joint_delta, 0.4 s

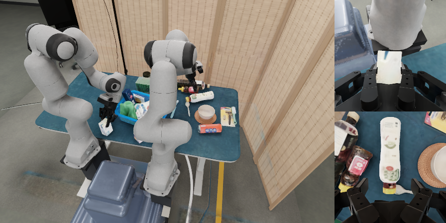R joints 13 20 -13 -120 -15 146 25, 613 -271 143, 13 -22 -97, -84 -55 1, 76. L joints 1 -7 -19 -167 -5 119 135, 144 195 90, -64 16 -75, 24 97 0, 33. Camera -522 -440 1022, 67 22 -71, 31 -95 0

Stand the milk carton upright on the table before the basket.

R484567502512503557498499 L497500501501501499501529
